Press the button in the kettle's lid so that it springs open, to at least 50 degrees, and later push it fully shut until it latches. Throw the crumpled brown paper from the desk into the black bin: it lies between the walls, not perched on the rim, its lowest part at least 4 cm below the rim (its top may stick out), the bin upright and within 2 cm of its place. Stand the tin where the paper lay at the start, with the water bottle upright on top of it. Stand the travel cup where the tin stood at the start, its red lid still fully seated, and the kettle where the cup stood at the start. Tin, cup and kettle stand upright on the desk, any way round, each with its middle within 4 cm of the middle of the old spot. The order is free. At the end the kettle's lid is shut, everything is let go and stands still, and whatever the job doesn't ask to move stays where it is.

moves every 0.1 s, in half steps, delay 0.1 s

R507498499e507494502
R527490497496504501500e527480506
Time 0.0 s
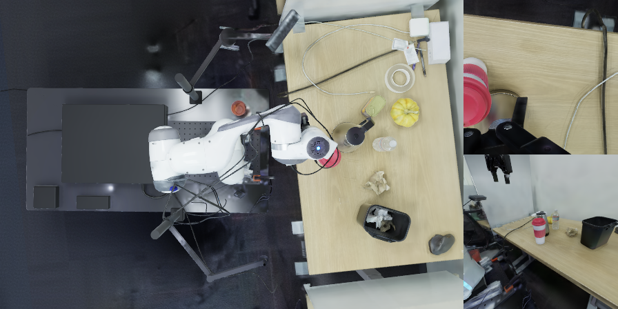C589 R561904274501598520474481595088e444846246

R558482496493508501500e558462510
R589476494490512504500e590446516
R611478494488514505500e612442520
R625482495487516504500e628446522
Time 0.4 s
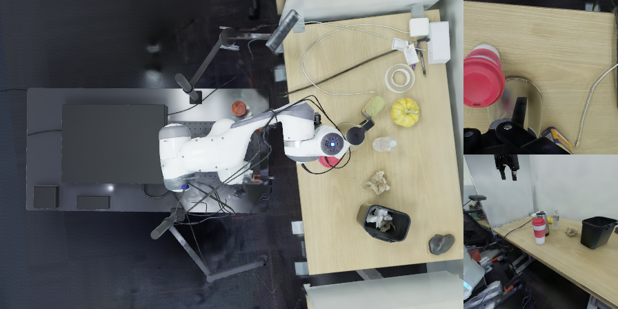C589 R577900273501599514482486597088e458839248

R635492497487516504500e636458525
R636504498487514504500e640470524
R635516500489514502500e638482524
R623522502489512499500e625496522
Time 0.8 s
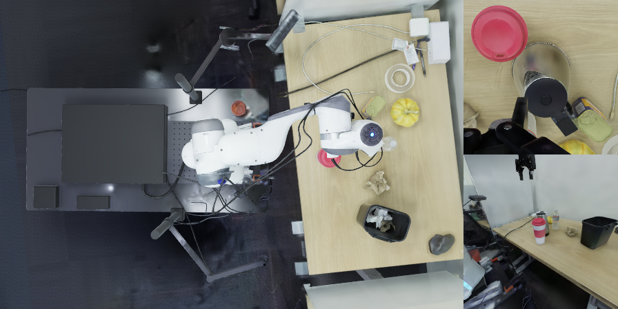C589 R605901273500600506493494600088e484833253

R602524502490510501500e604504516
R576520501493508501500e582508512
R547514501496506501500e551506508
R516504499e515502502
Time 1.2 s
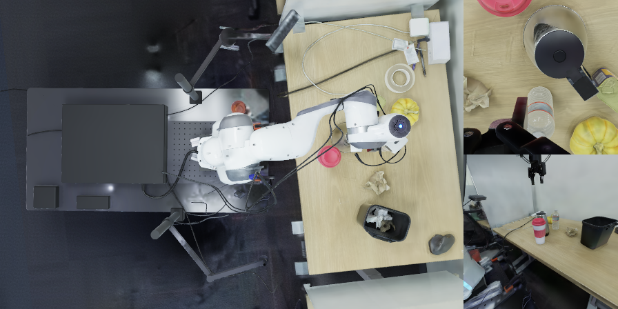C589 R622906274499600500499500600088e501833256

hold
R499496499
hold
hold
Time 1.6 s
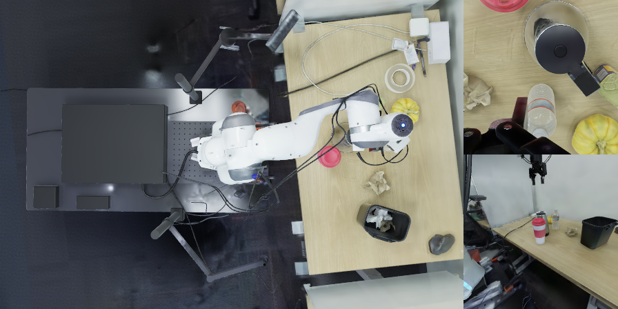C589 R622906274500600500499500600088e503833256

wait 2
R500528497500500500460
R502556496500500500460
R504576496501498499460
R506572497501498499460
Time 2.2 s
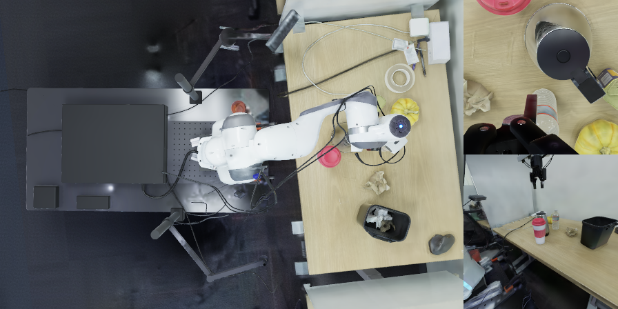C589 R622915273499600500499500600065e504833256

R503564497501500499460
R503564500500500500460
R504568499500500500460
R504568499501500499466
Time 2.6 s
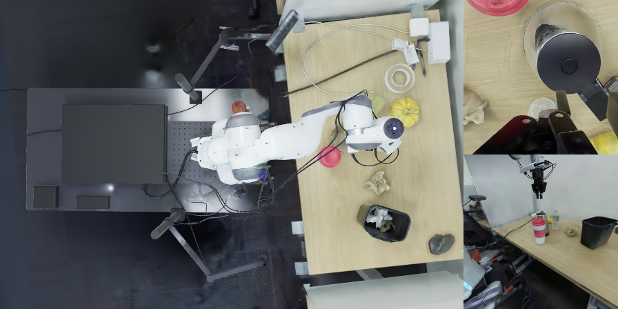C589 R623929273499600500499500600024e507834256

R503566497500500497476
R501566499500500497486
R501566499
R503568500
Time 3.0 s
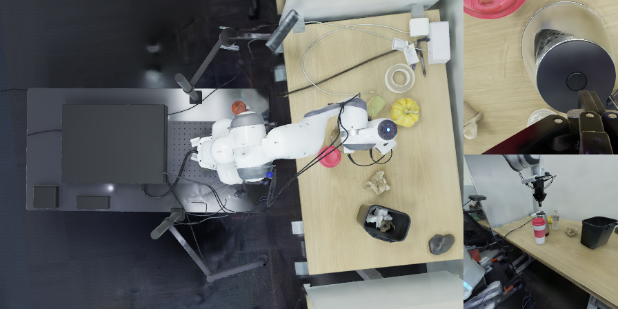C589 R623943272500600500499500600000e511835257

R503550500
R503530500
R501516501
R500518500
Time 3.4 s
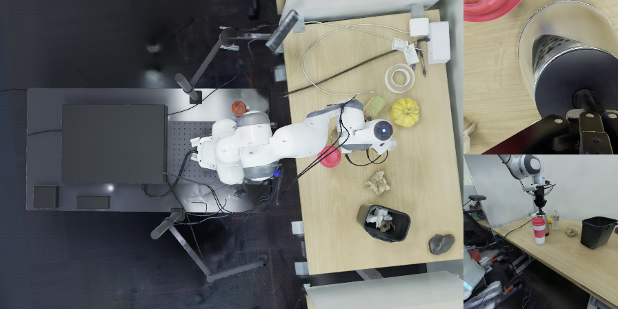C589 R623951272500600500499500600000e514836257

R501516501
R500510500
R500474500
R500438500
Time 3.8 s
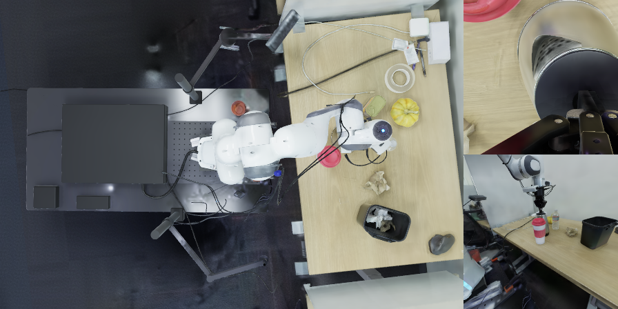C589 R623951272500600500499500600000e513836257

R501406501
R500404503
R508420509
R515424513
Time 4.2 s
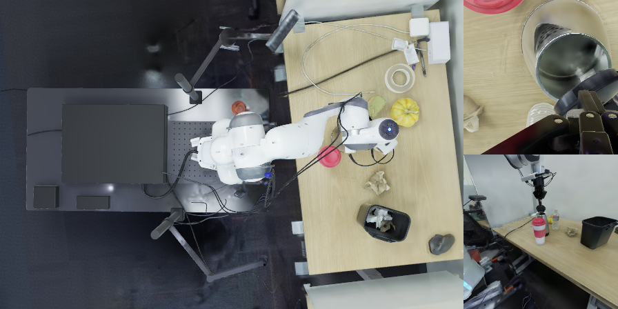C589 R624933273500600500499500600000e509834257

R509452510
R501484501
R499510499
R501504499
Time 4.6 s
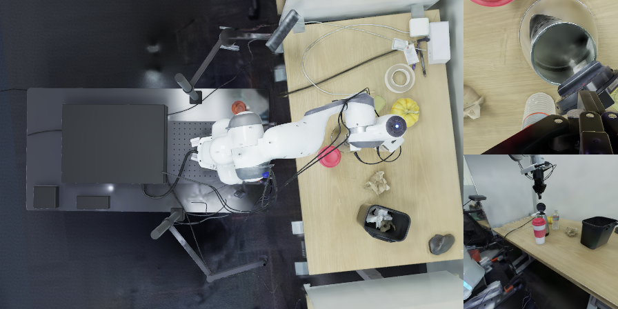C589 R625927274500600500499500600000e508834257

hold
hold
hold
hold
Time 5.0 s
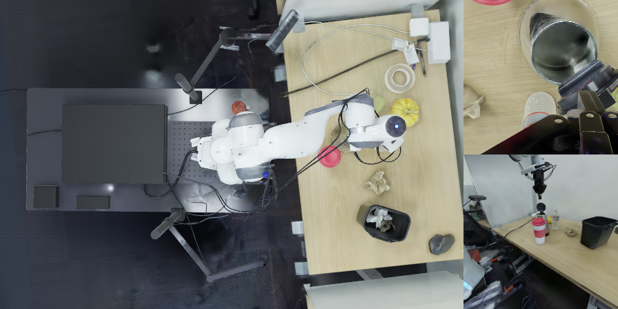C589 R625927274500600500499500600000e510835257

hold
R520502517
R541504533
R556514544
R552522539
R530538521
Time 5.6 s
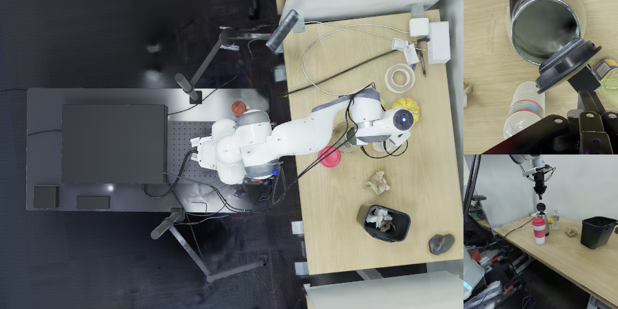C589 R634929281500600500499500600000e516837259

R514552509
R485548487
R469530472
R454512461
